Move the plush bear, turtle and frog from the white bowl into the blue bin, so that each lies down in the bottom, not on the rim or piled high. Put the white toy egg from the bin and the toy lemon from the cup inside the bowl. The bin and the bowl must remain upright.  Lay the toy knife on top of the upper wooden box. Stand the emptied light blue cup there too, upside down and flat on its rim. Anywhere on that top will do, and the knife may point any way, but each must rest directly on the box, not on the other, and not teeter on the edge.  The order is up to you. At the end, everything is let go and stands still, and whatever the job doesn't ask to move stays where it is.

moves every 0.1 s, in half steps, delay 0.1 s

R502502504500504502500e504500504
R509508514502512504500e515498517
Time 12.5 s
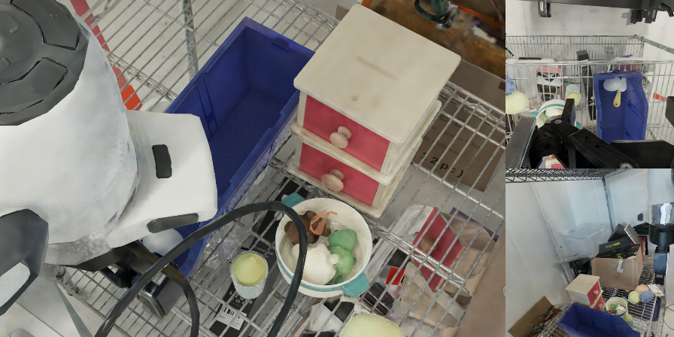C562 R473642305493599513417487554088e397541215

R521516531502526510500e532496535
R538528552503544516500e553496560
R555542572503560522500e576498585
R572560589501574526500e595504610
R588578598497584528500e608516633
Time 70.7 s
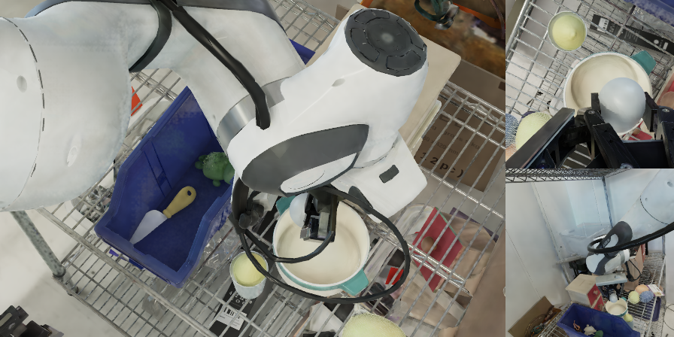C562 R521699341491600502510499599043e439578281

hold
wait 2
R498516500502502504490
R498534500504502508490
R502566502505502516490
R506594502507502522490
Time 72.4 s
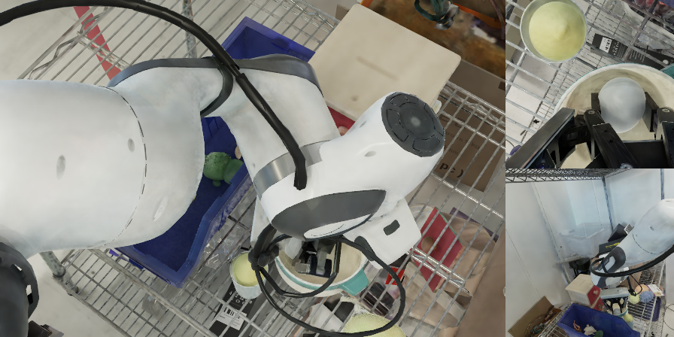C562 R519725341476597504512499599043e449597284

R502500502
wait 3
R502500502506502498514
R500500500504502500510
R498498498504502500510
R496496498502500500505
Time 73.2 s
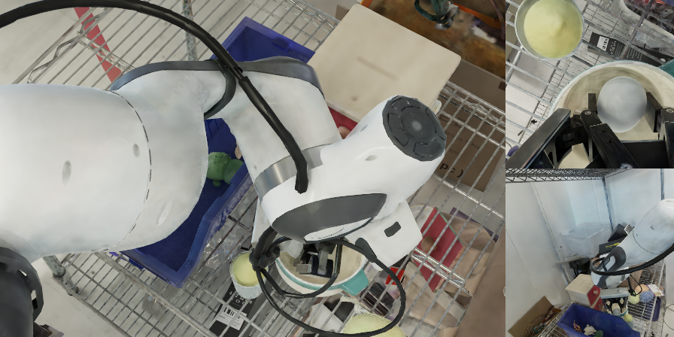C562 R520725342477597506513497599051e449597284

R496496498
R494494498
R494492498
R496494498
R498496498
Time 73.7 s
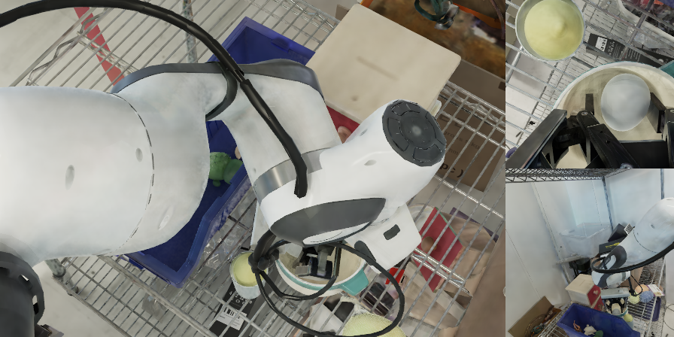C562 R520725342477597507513496599053e450596283

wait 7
R504502498
R504502498
R504502498
R504502498
R504502498
R504502498
hold
hold
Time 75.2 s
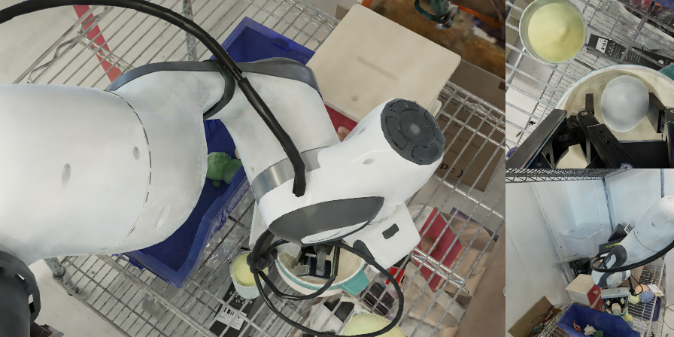C562 R519724342477597507512496599053e449595283

R500492496
R496482492500502502500
R491460484
R485438475
R476402453494500490500
R469372435491496478500
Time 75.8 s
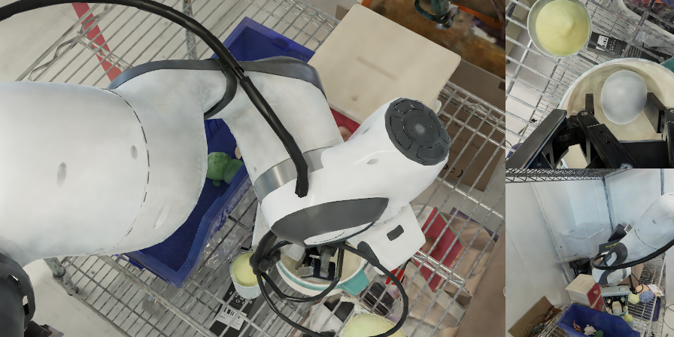C562 R521721340478597506513496599053e447592283

R444342463487510467500
R414324496486524461500
R370352550489544474500
R340388585495558488500
R338456589498562498507
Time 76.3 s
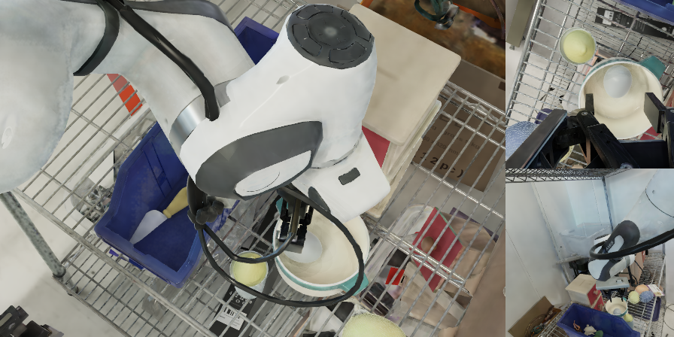C562 R512695341498600499523501597053e430572281

R357508576498562502507
R390550549498552504510
R412570536500546504505
R441566527502536504506
R457556522502528504500
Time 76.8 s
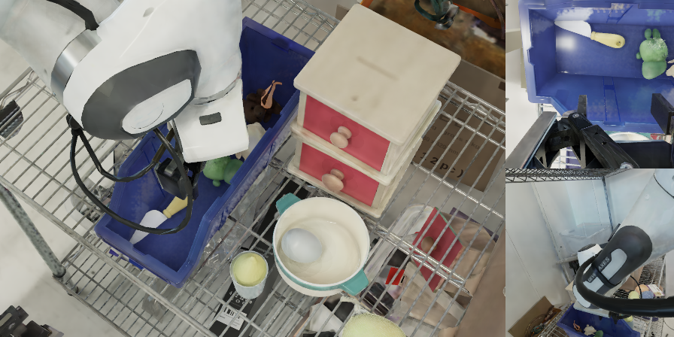C562 R487697354498600498551503586065e416569283

R475534517504518504500
R485516515504512502500
R491504514504510502500
R491500514504508504500
R491500514504506504500
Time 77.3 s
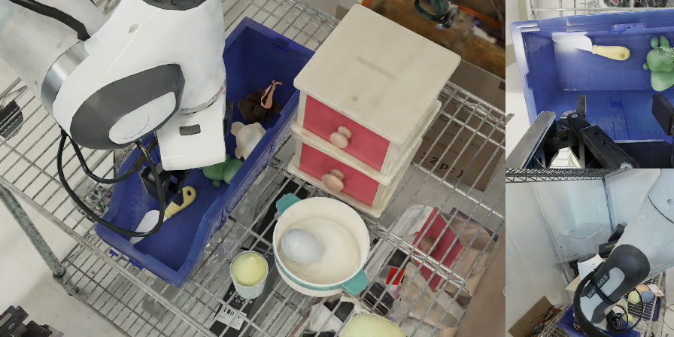C562 R484702355498600497557504582067e415571286

R491500514504506504500
R491500514504506502500
R493498512
R498498508
R500498504
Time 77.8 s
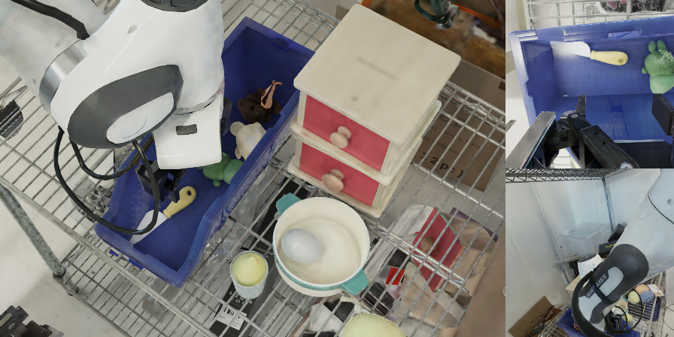C562 R483702356497600499559503580067e415571286

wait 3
R502508504
R502516508
R495544518502506504500
R491570526502514508500
R489586526500518508500
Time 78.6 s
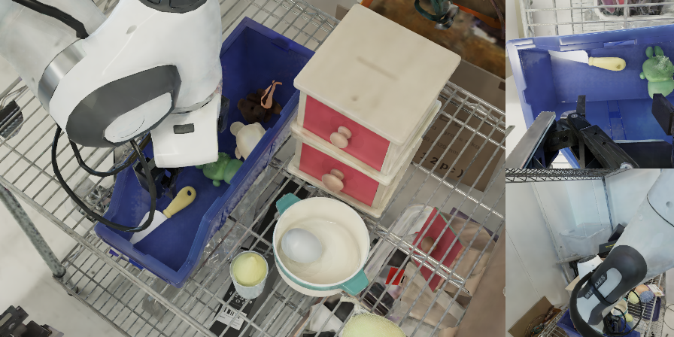C562 R481704358495600500561503579067e415573287

R491592524498518508500
R493584516498514506500
R493574512498510504500
R496562506498506502500
R498554502
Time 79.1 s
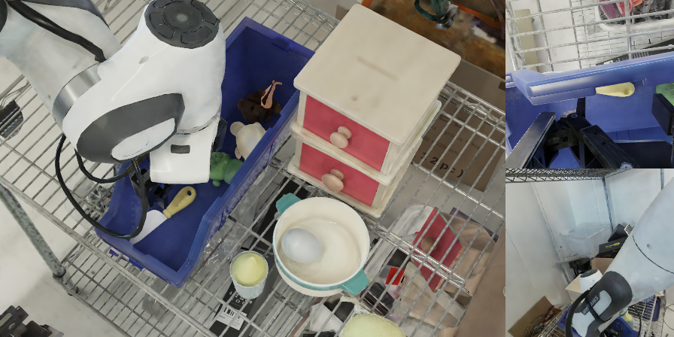C562 R478718360490600500568506573067e418581292

R498548500
R500546498
R502542496498498500500
R504536494
R506526498
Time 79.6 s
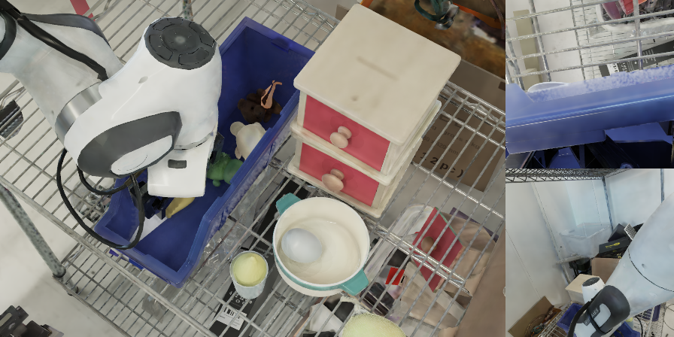C562 R477726360490599500569507572067e418586295

R506516500
R506510502
R506508502
R504506500
R504508500
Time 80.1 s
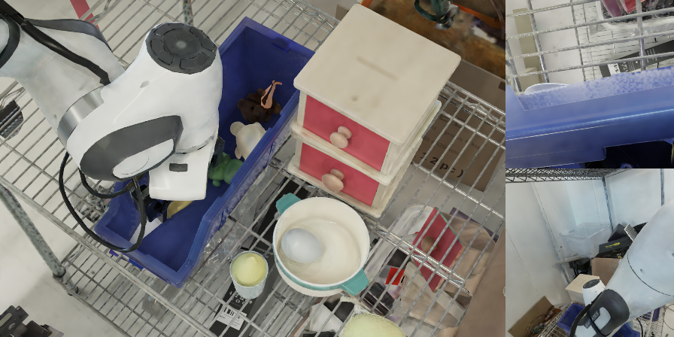C562 R477728360490599499569507572067e419587295

R504508498500496500460
R504506500500496500460
R502504500500496500460
R500502500500498500460
R498504498500498500460
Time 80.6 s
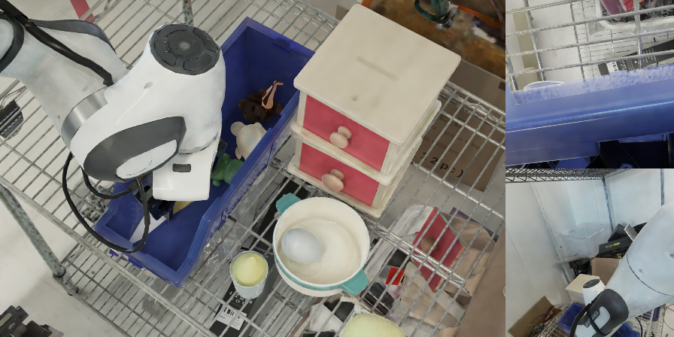C562 R478728360490600499569507572054e419588295

R498504498500498500460
R498504498500498500460
R498504498
R498504498
R498504498
R498504498
R498504498
R498504498
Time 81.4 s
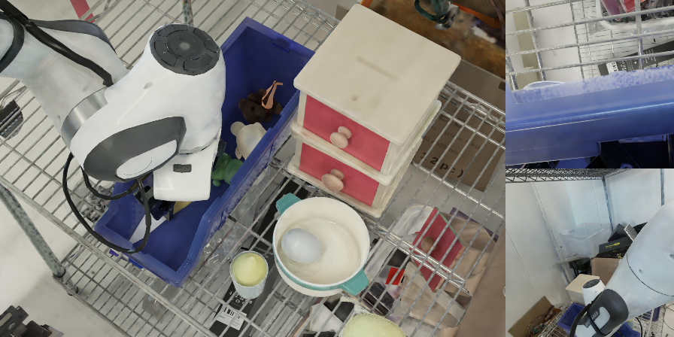C562 R478728360490599499568507573054e419588295

R498504498
R498504498
R498504498
R498504498
R498504498
R498504498
R498504498
R498504498
R498504498
R498504498
R498504498
R506494500
R512486501
R520474503
R528464505
R536442508
R542420506
R538386504498500500490
R530356499496500498490
R520318499496500496490
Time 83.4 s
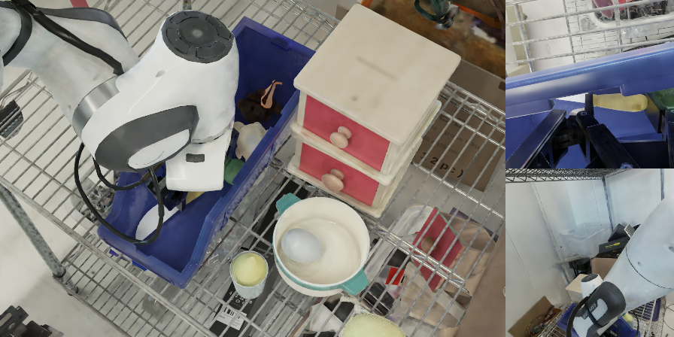C562 R483722362492600501568505573054e420586294

R508294500496502492490
R506278500497494488490
R508276494495484486490
R528300491495458482490
R550324490493434480490
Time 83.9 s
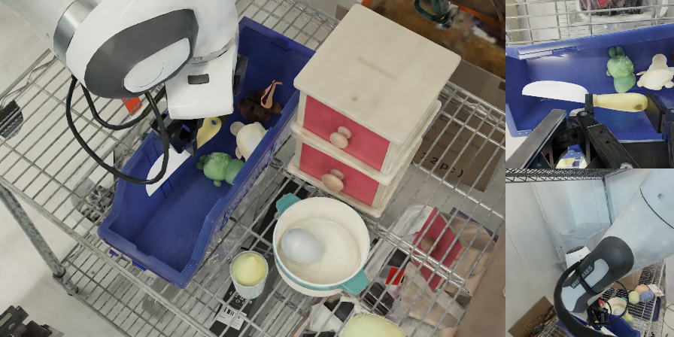C562 R488694367499600502563499578054e416574288

R572358493493412478490
R586380496491400478490
R598400504491396476490
R605410517491394476490
R615424533493392476490
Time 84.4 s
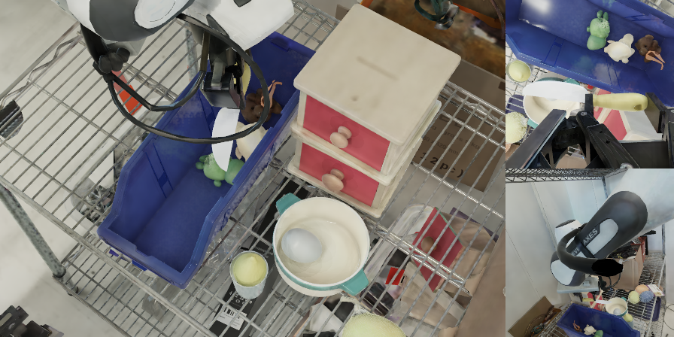C562 R501670371514599505506494600054e418567282

R624434547495392474490
R637454564495396474490
R649472575495398472490
R641486576495412474490
R629492574495424476490
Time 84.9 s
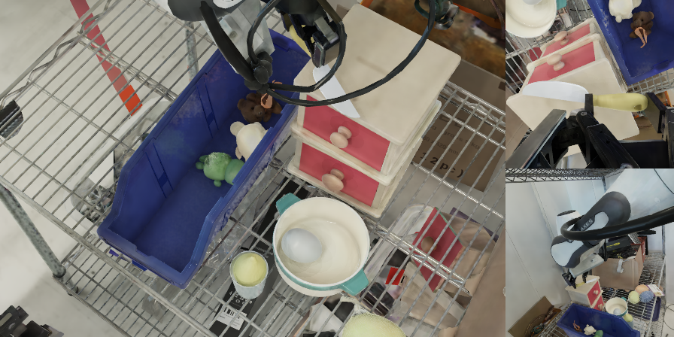C562 R522662380520597516441498581054e429574283

R599490560495446482490
R572486547495462486490
R543478528494478492490
R523472515494488494490
R512468505496494496490
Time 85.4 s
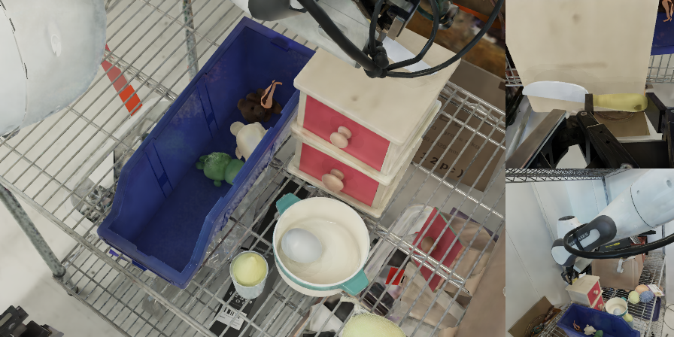C562 R536665389522595523420504560054e441588286

R508468498
R506470494
R506472492
R506476490
R504484490
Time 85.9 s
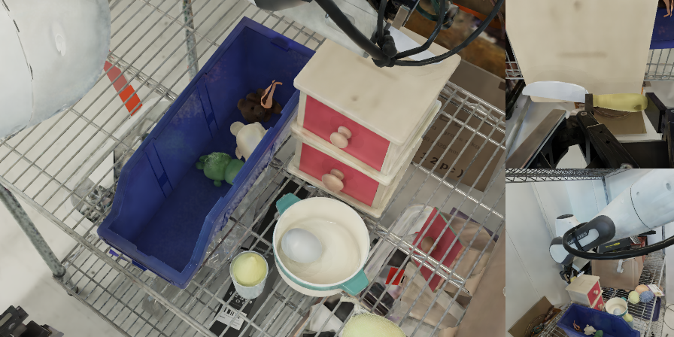C562 R537663390523595523419505558054e442590286

R502492492
R498498494
R496500496
R496500498
R496500498
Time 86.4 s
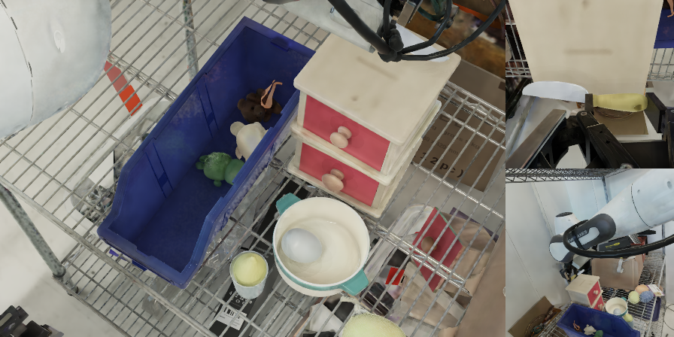C562 R538661390523595522418507558054e442590286

R496500498
R496500498
R496500498
R496500498
R496500498
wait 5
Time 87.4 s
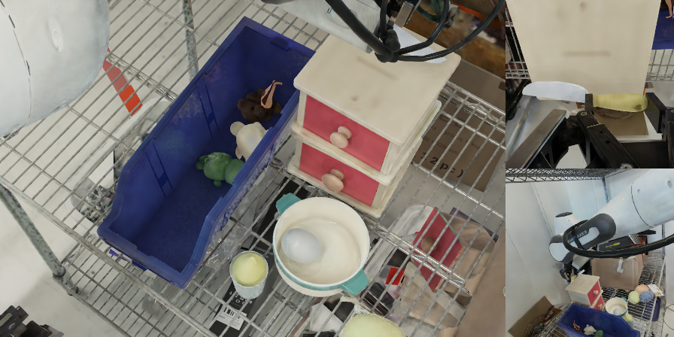C562 R537662389523595522419506558054e442590286

hold
hold
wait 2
R506516506
R508532508
R509552512
